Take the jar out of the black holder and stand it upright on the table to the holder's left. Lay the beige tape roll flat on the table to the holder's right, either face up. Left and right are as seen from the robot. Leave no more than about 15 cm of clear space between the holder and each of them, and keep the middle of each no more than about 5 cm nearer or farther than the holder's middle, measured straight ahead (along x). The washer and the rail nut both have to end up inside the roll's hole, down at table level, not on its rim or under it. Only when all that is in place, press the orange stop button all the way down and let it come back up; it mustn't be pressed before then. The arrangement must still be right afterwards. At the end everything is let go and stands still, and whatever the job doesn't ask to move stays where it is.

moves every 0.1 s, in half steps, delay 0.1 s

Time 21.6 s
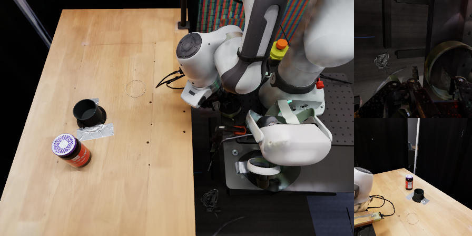C563 R537683352536593506593464503038e558516360

hold
hold
R498500497
R498500497
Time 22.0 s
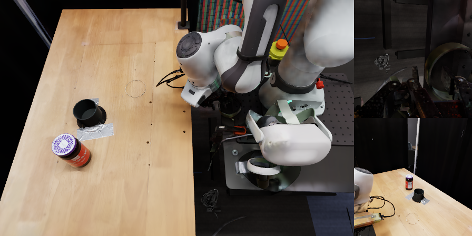C563 R538683352536593506593464501038e558516361

R498500497
hold
hold
hold
hold
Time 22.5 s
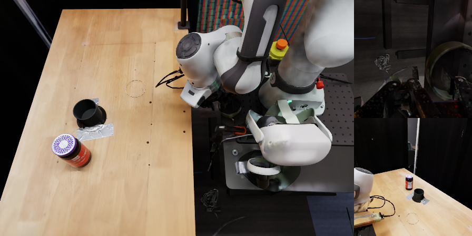C563 R537684352536593506593464502038e557516360

hold
R500498500500500500462
R500498500500500500462
R500498500500500500465
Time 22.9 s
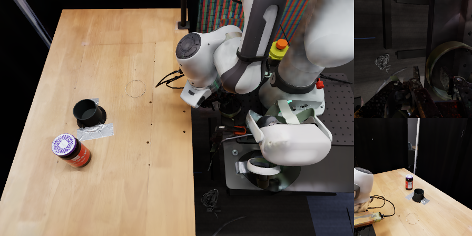C563 R537684352536593506593464502030e557516360

R500498500500500500474
R500500500500500500484
R500500500500500500493
R492478499500500500495
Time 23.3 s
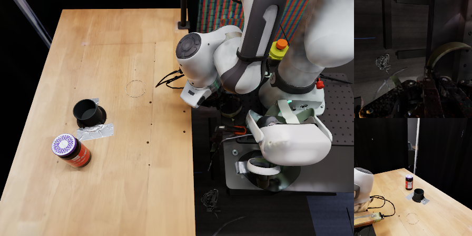C563 R537684352536593506593464502004e558516360

R483454497500500500495
R466420497500498500495
R453390504
R435388512502498503496
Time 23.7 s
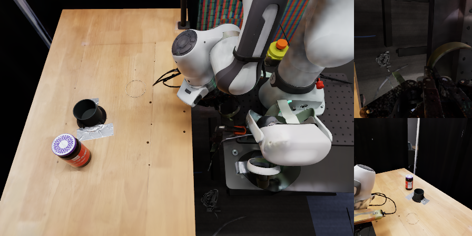C563 R534679350536593504593464500004e562514358

R424396517503502505495
R422424521502506506495
R423450523499510506495
R424474527498512504496
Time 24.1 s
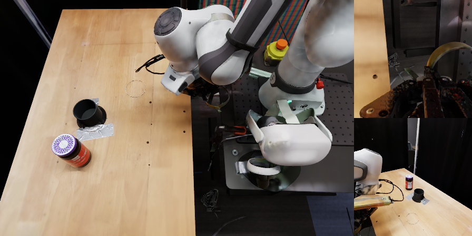C563 R521666352532595506595468498004e573511354

R423486530497514502495
R420496532498514501496
R418502533500516500495
R416504533500516500496
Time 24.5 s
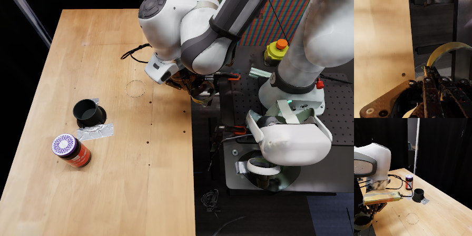C563 R509663355527596504596474492004e571512356

R414504531501516502496
R412504531501516502495
R412504531500516503495
R412506531500516503496
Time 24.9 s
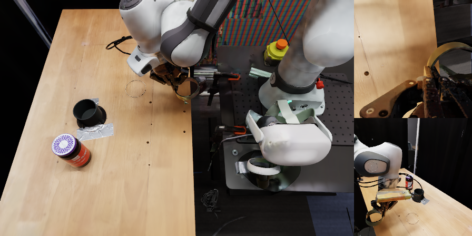C563 R496662359523597502596477485004e563514360

R413506533500514503496
R411506534500514503495
R411506534500514503496
R411506534501516502496
